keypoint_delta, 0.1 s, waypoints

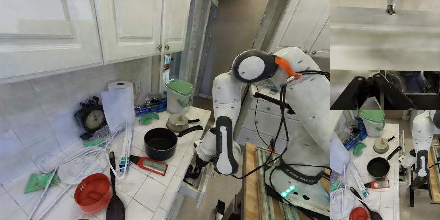R 230 730 506, -13 99 3, -42 -3 -91, 57. Camera 585, 3 50 86, 100 -6 0

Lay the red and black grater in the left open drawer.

R501499500499500496502501505
